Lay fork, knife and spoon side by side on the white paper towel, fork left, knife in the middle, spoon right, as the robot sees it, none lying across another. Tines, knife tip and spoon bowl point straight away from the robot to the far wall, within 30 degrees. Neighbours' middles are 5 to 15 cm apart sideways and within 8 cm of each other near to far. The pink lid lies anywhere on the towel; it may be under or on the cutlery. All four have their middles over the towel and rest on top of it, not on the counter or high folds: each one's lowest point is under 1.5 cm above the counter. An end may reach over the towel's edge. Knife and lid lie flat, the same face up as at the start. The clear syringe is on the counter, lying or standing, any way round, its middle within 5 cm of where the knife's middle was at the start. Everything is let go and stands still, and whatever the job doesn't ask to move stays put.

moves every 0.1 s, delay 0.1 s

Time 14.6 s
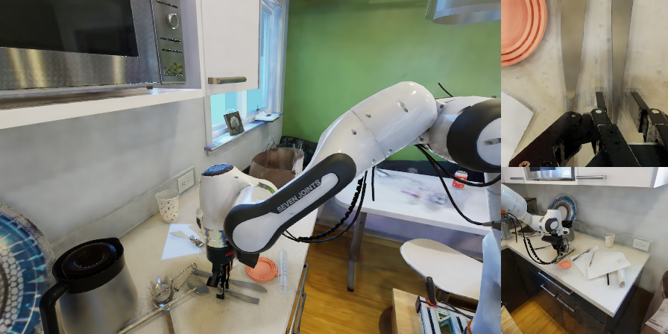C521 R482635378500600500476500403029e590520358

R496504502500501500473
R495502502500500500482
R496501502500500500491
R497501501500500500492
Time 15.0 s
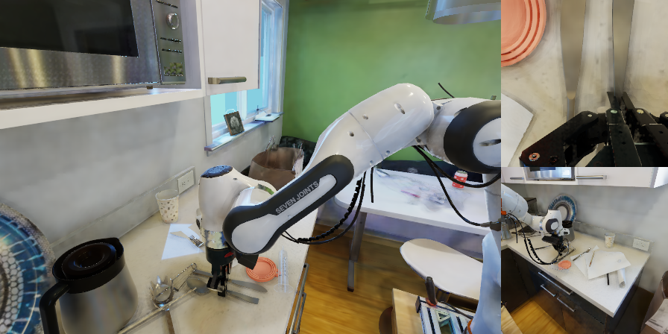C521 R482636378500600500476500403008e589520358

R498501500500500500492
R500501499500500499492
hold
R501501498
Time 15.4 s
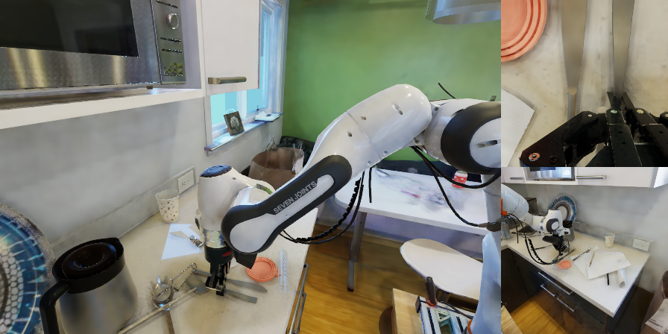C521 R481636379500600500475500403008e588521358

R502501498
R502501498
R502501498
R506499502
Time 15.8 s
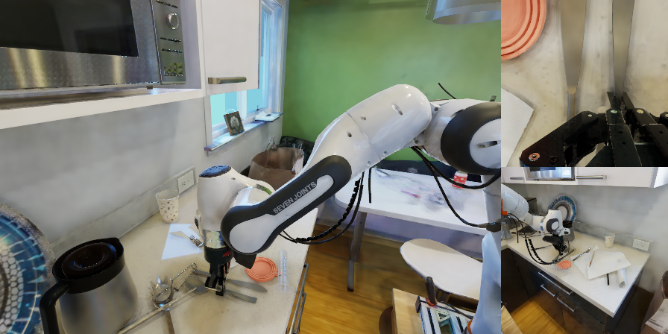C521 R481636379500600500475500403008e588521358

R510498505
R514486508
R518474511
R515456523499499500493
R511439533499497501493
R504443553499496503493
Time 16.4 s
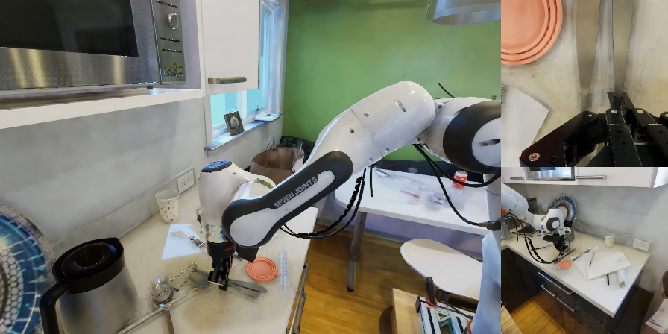C521 R483632383502600501475502403008e590520358

R499454568499495503493
R496473578498495503493
R492487582498494503493
R487495583497494503493
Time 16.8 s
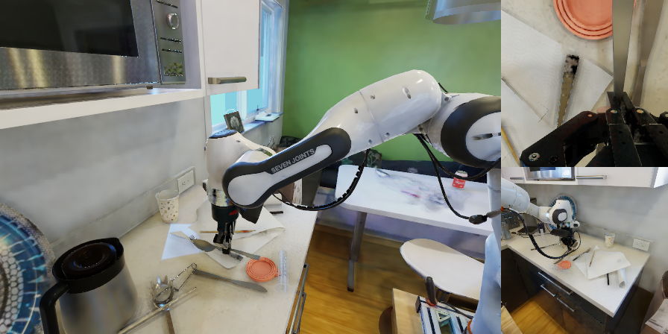C521 R483619403499600504477504403008e592520362

R483498582497493503493
R481498582497493504493
R479497583498493504493
R480499576498494504493
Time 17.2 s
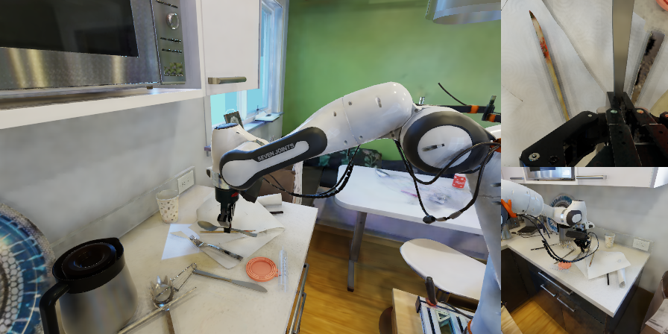C521 R481620429498600505481504402008e586527371

R480502569497495504493
R482508553497495504493
R484513541497496503493
R487514526497496503493
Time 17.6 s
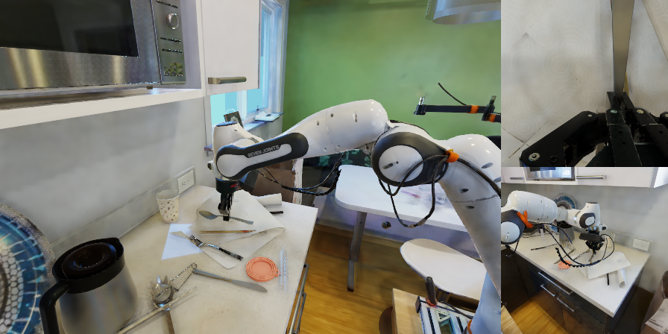C521 R478624450497600505484504401008e580539381

R489513515497497503493
R492509508497497503493
R494505505498498503493
R495500504498498504493
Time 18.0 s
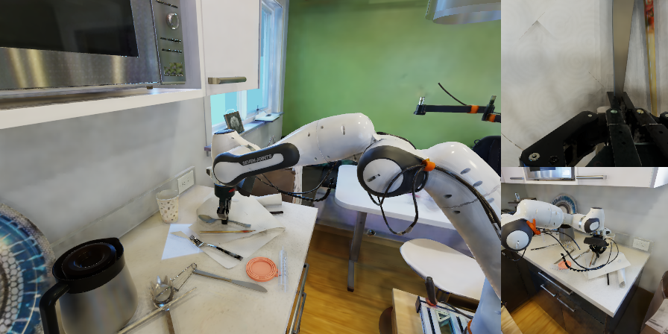C521 R476631453497600504485504401008e577545384

R496498504498498504493
R496496503498498504493
R496496503498498504493
R496496503498498504493
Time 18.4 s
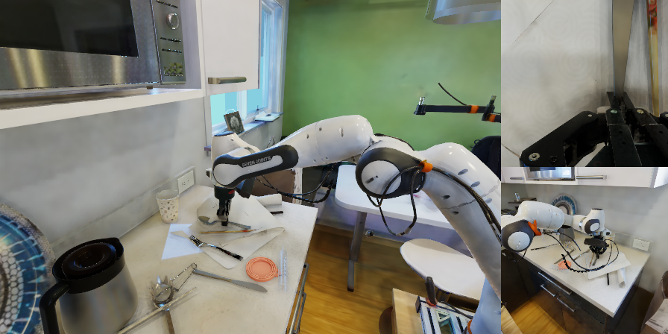C521 R476632453498600504485503401008e577546384

R496495503498498504493
R496495503498498504493
R496496504499498504493
R497496504499499503493
R498496502
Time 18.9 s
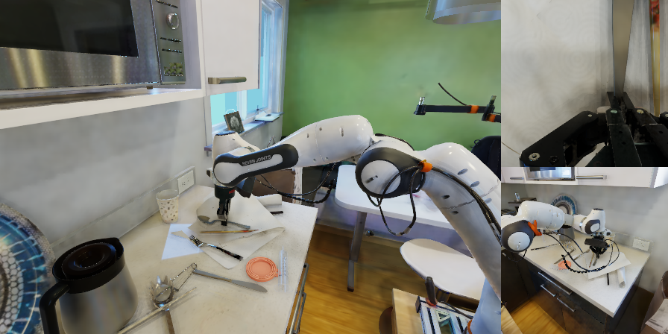C521 R476632453495600503487502401008e577546385

R499497500
R498498499
R499499498
R499499498
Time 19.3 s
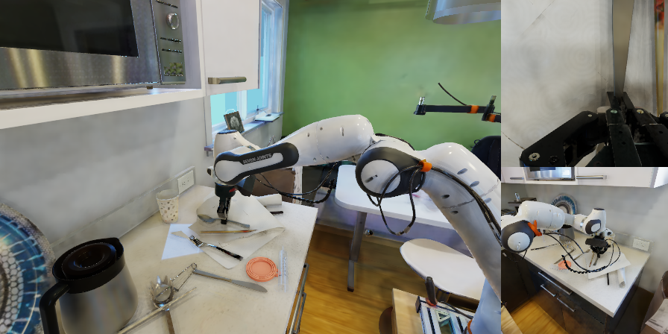C521 R475631454494600502487501401008e577546385

hold
hold
hold
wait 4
R501500500501500500517
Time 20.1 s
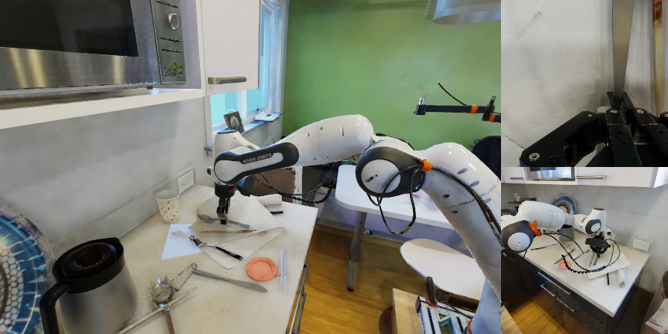C521 R475631454494600502487501401008e577546385

R501499500501500500517
R501499500501500500517
R501498500500500500509
R502484492
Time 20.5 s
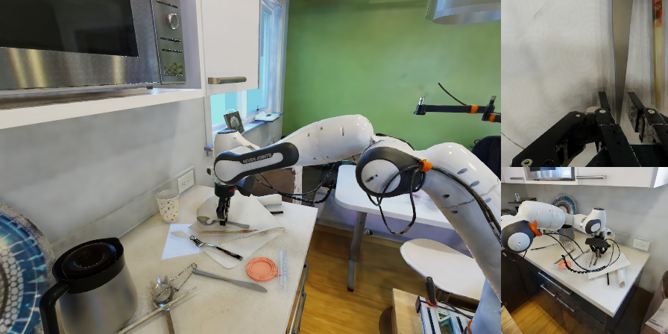C521 R475631454494600502487501401025e577545385

R503471483
R505469456500503499500
R510472430499505497500
R516482408498508495500
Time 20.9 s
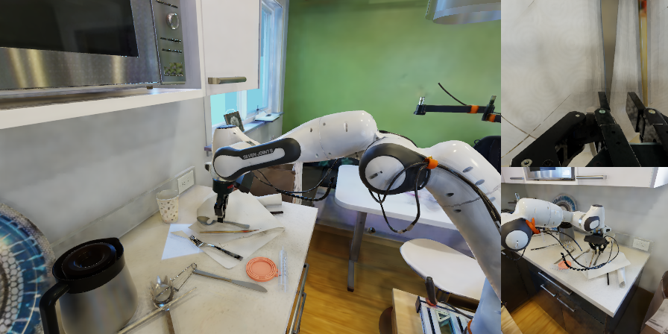C521 R472624447492600502486501401025e579541381

R520491397499509494500
R524497397499511494505
R527500400500511495505
R528502406500511495500
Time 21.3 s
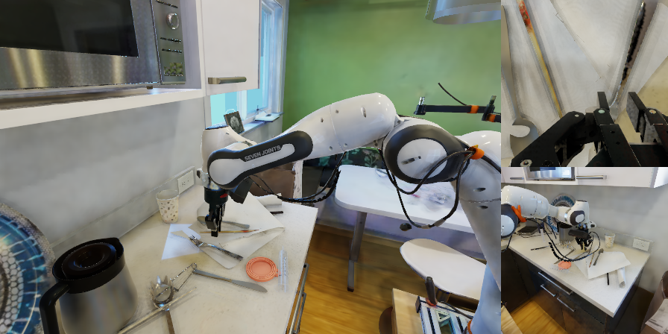C521 R473622417497600499478498402030e583530370

R527503411501510496500
R525508432501508497500
R522513451502507498500
R519511476502505499500
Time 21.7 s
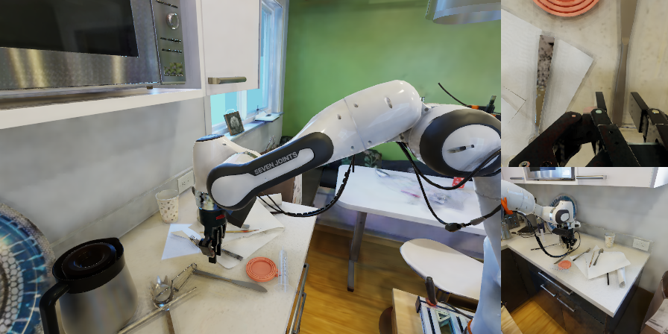C521 R476623392500600498472498404030e586523362

R516508493502504499500
R513503501502503499500
R510500503502502500500
R509499503
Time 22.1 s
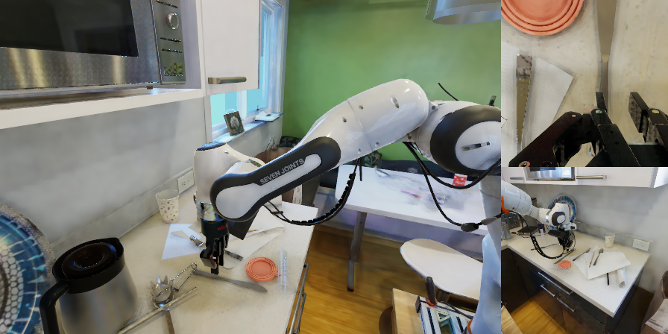C521 R478626389500600498470498405030e588522360

R509499503
R509499503
R507499502
R504499501
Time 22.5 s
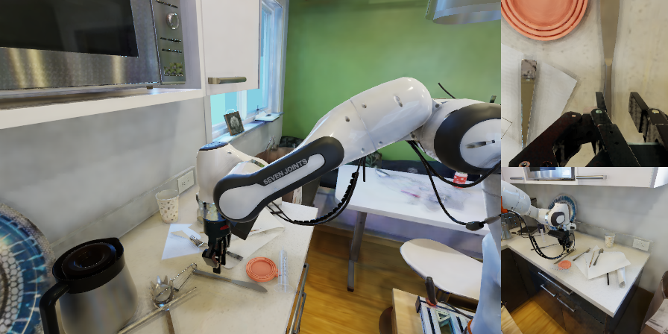C521 R479625390500600499469499405030e589521360

hold
hold
R498501499
R497501499
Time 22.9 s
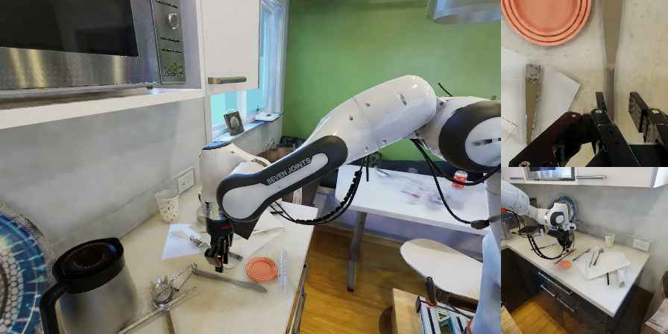C521 R481625390500600500469500405030e590520359

R497501499
R497501500
R498501500
R498501501
R498501501
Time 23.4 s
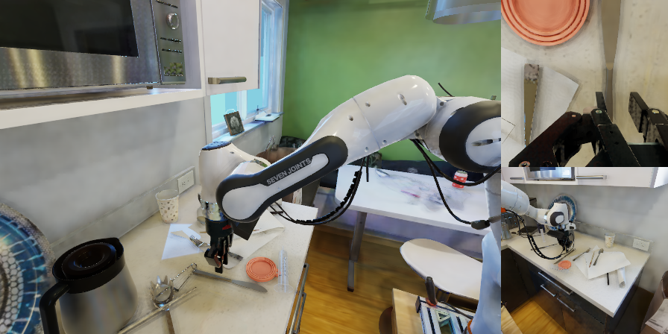C521 R480625390500600500469500405030e590520359

R498501501
R498501501
R498501500
R498501500
R498501500
R498501500
R498500501
R498500501
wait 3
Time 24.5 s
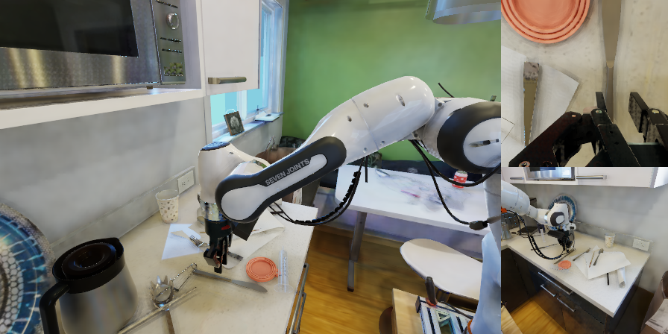C521 R480625390500600500469500405030e589521359

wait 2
R501510500
R501520500
R501526500
R501530501
R502526500
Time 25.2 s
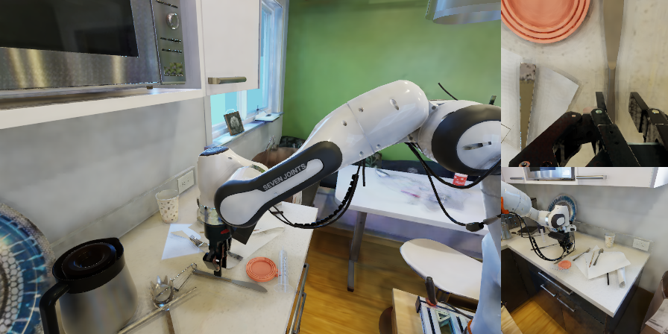C521 R479630390500600499469500405030e588522360

R502520500
R503514499
R503509499
R504505499
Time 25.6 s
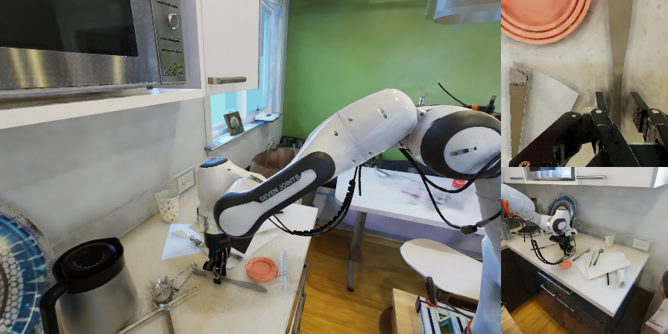C521 R479636391501600499469499405030e585524361

R504503499
R504503499
R504503498
R504504498501499500470
R505504498501499500470
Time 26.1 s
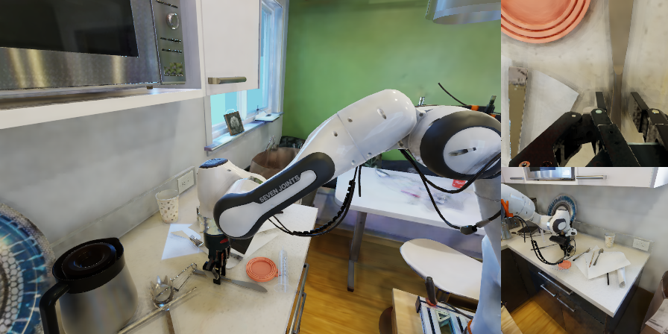C521 R478636391500600499469499405029e585524361

R505504499500500500473
R507504501500500499482
R507504502500500499488
R507504502500500499488
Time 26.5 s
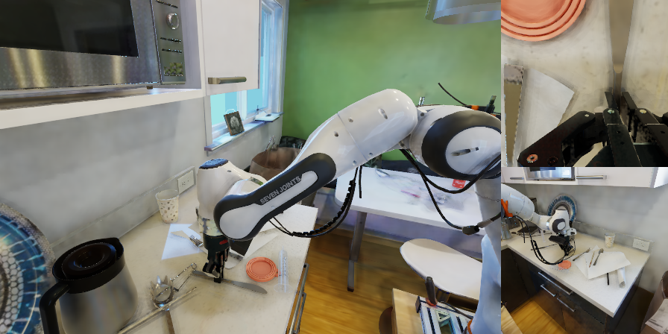C521 R478636390500600500470500405012e585524361

R507504502500500499488
R507504502
R507504502
R507504502
R510501500
R514498498
R518485495
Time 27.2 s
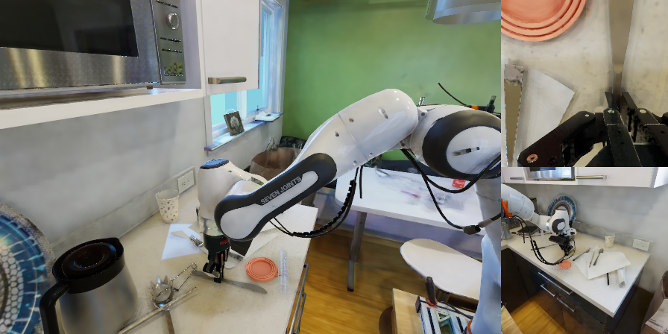C521 R478636390499600500470500405012e586523360

R521472493
R519457498500518499490
R516443504499536499490
R514446515499552499490
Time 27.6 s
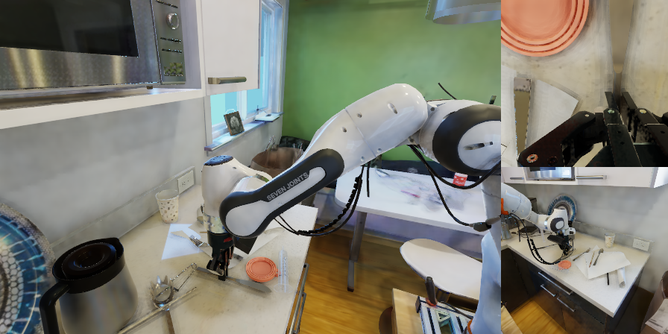C521 R482632390500600501462501408012e589521359

R511455522498560500490
R507469527498564500490
R504479528497566500490
R501486527497566500490
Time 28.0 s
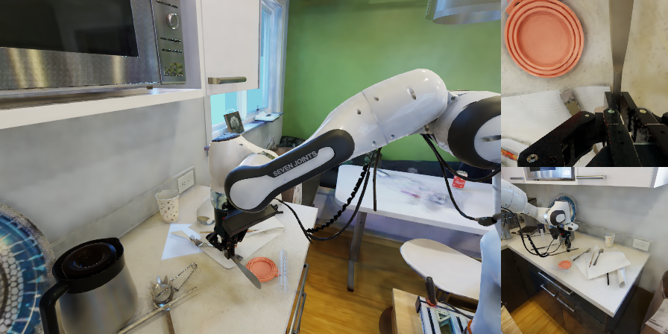C521 R486621400499600503412501452012e593518358

R498489526496567500490
R496491526496567500490
R495493526496567500490
R494494526496567500490
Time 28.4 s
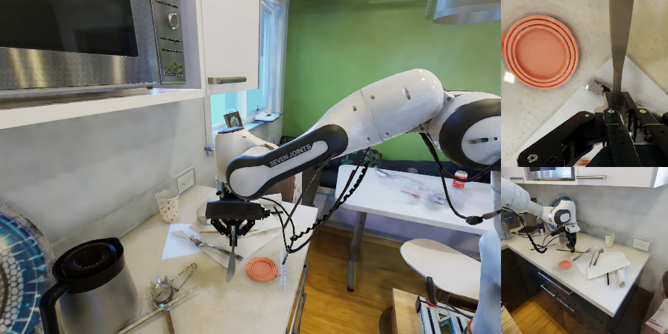C521 R488619411499600503402499519012e592519360

R494495526496567500490
R493496527496567500490
R493497528497566500490
R493502529497566500490
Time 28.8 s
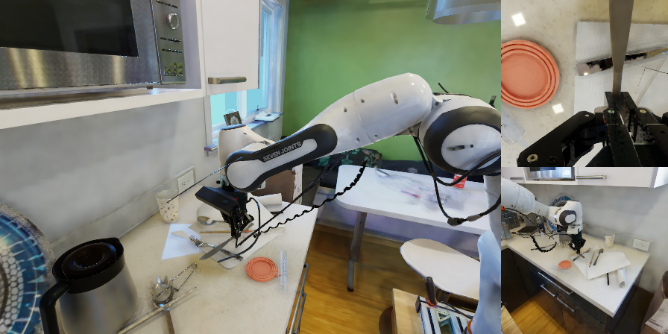C521 R489620421500600503437497577012e589521362

R493506530497567501490
R492515526496562501490
R492522522496556501490
R489524513497538501490
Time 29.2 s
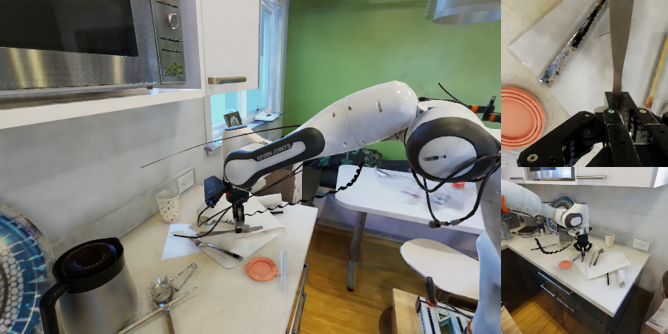C521 R490625431501600503496497600011e585525364

R487523506497521501490
R485518500498509502490
R485513497498504502490
R486507496498502502490
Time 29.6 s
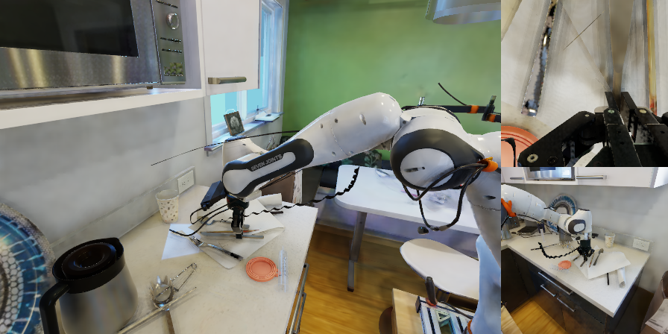C521 R490633434502600503514497599011e581528365

R488504496497501502490
R488500496497501503490e492506496
R489498497497501503490e493505496
R489498497498500502490
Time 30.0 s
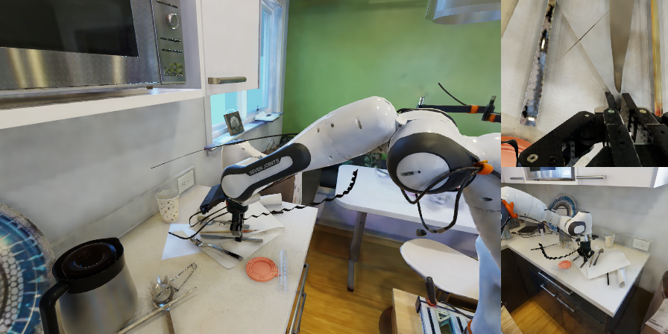C521 R490635433502600502516498599011e580529365

R489498496498498502490
R489497496498498502490
R491497497498498502490
R494498499
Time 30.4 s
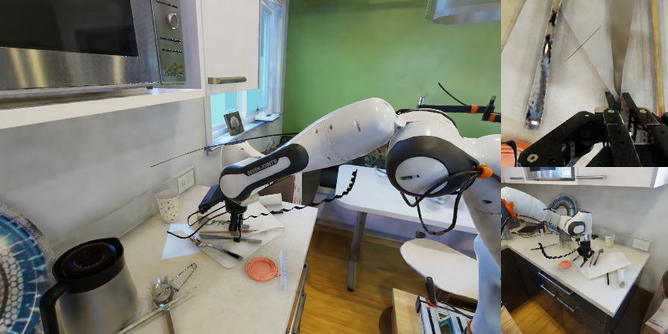C521 R489634433501600502516498599011e579530364

R497498500
hold
hold
R502499498
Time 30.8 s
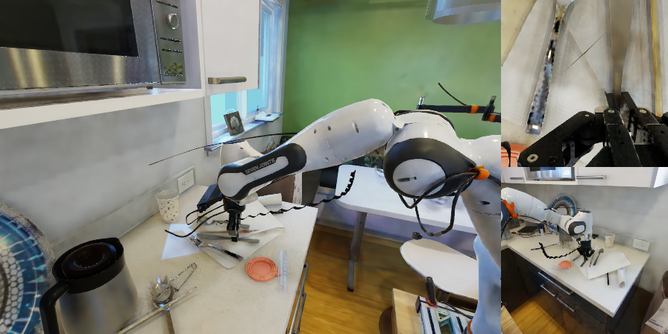C521 R487634433499600501515499599011e578531364

R502499498
R502499499
R502499499
hold
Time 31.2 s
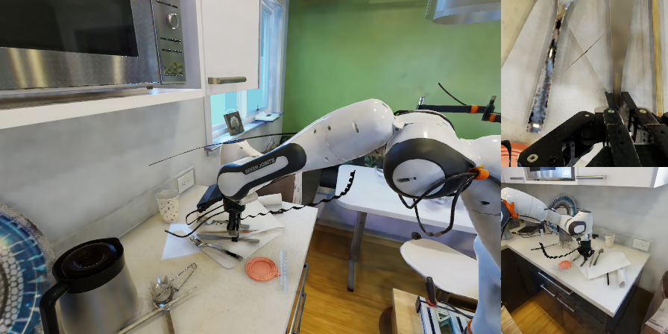C521 R487634433500600501515499599011e578531364

hold
hold
R501499500500500500514
R501499500500500500513
R501498500500500500513
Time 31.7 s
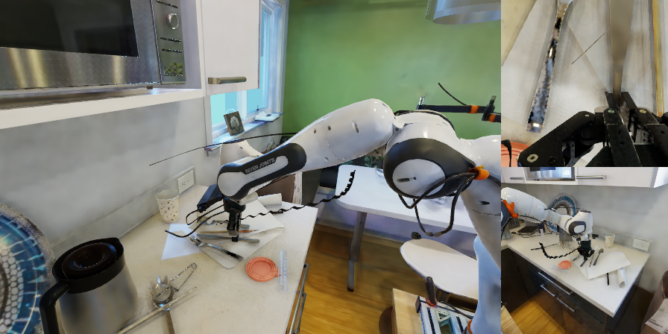C521 R487634433500600501515499599019e578531364

R501497499500500500506
R503481495
R505466491
R517460467500498500500
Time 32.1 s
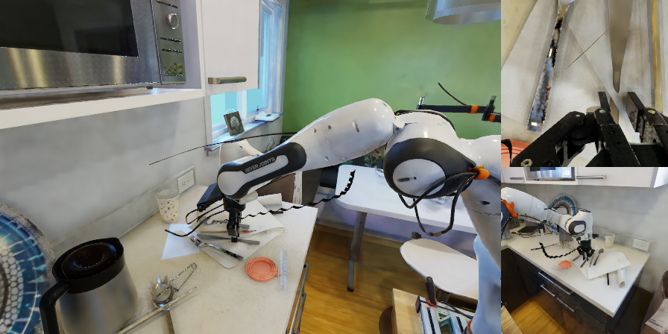C521 R487632432500600500515500599024e579530363

R529461444500496500500
R541474423500494499509e557450463
R551487410500494499509e567450463
R554498407501494500508
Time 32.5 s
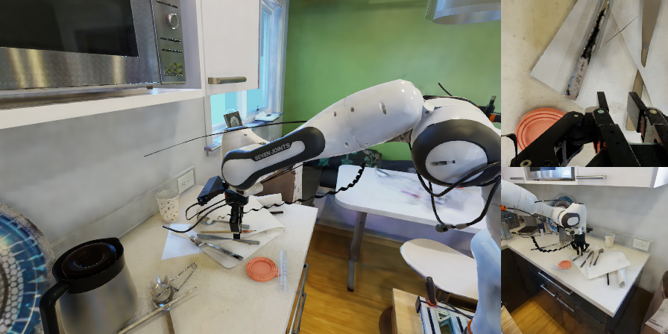C521 R493621416501600499508501600034e589520357

R555505410501494501500
R547511429501496502500
R538515447501498503500
R525512470502499503500
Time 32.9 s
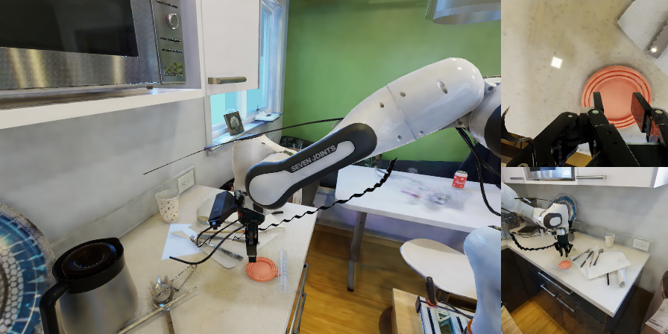C521 R504623393503600498502502600034e603512350

R515508485502500503500
R507504494503501503500
R503501497503501503500
R501500498503501503500
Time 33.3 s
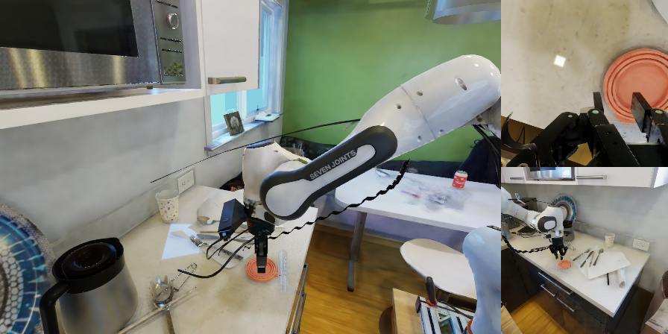C521 R508625390503600498502502600034e608510350

R501500498503501503500
R501500497502501502500
R502500497
R501499498
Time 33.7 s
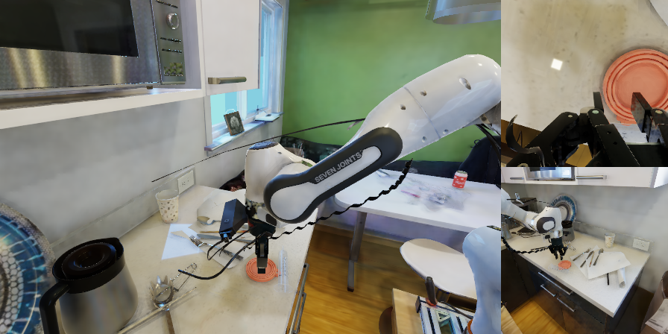C521 R508625390500600500502500600034e609509350

hold
hold
hold
R499501502
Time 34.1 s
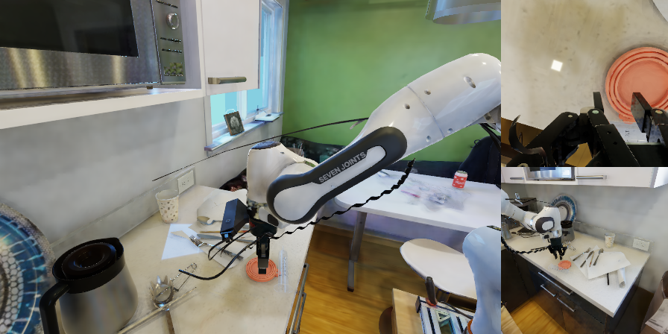C521 R509625390500600500503500600034e610509350

R499501502
R499501502
R499501502
R499501502
R499501502
R499501502
R499501502
R499501502
R499501502
R499501502
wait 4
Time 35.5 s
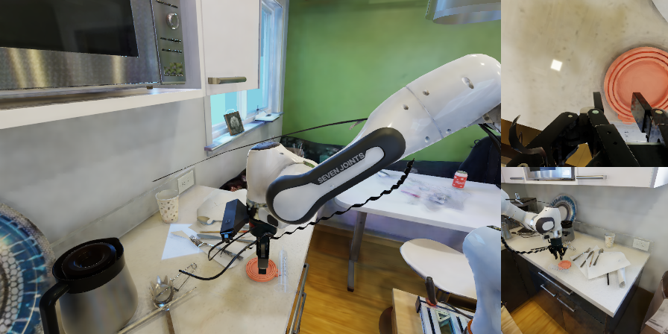C521 R508625390500600501503499600034e609509350

hold
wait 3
R500512499
R500524499
R500530500
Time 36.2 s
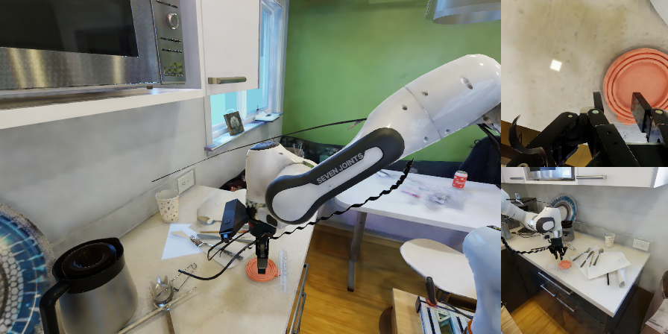C521 R508626390500600501503499600034e608510350

R499533499
R500527499
R500520498
R501511497
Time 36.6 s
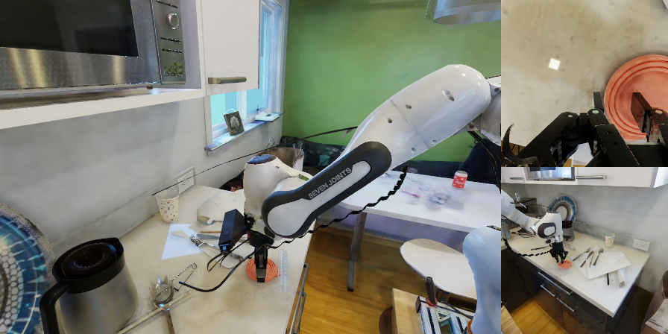C521 R508634391502600501503498600034e604511349

R501505497
R501502496
R501502496
R501502496499499502465
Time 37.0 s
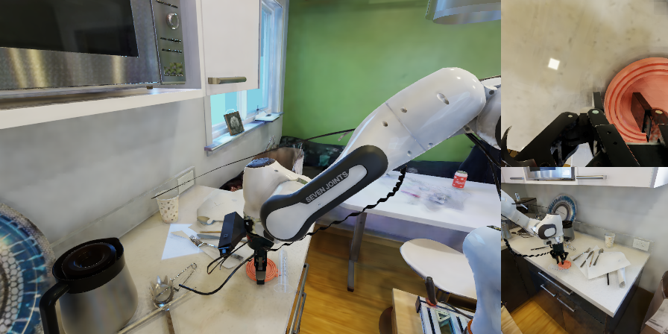C521 R508635391502600502503498600034e602512349

R501503496499499502465
R501503496499499502467
R502504494499499501477
R503504494499499501485
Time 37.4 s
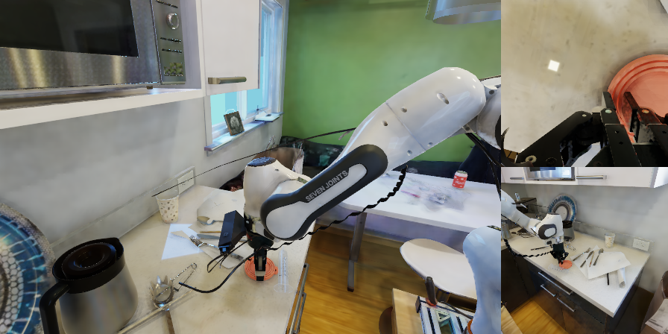C521 R507635392501600502503498600015e603512350

R503504494499500501485
R503504494499500501485
R503504494
R503504494
